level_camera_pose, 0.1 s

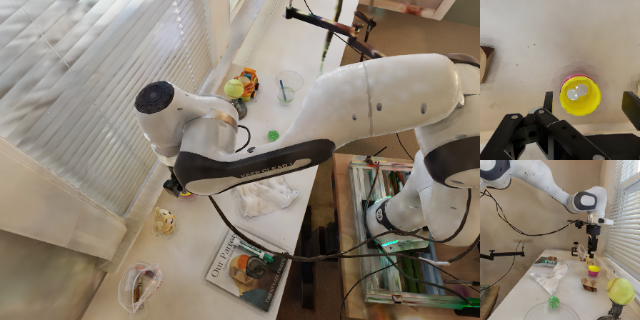R -135 685 286, 1 100 0, -42 0 -91, 74. Camera 799, 0 89 45, 100 -1 0
R466671321501600500458500409074

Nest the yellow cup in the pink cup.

done
